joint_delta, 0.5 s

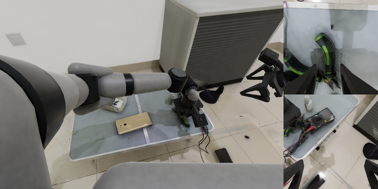R joints -45 103 -55 -117 51 0 -37, 450 -322 196, 48 51 -71, 81 -57 13, 89. L joints -52 8 -73 -87 -38 -4 -80, 428 -119 30, 0 0 -100, -26 96 0, 35. Torso joints 80. Base. Camera 63 60 543, 69 1 -72, 1 -100 0

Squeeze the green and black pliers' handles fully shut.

R500500500500500500500501 L503487488527498496518501 B500500500
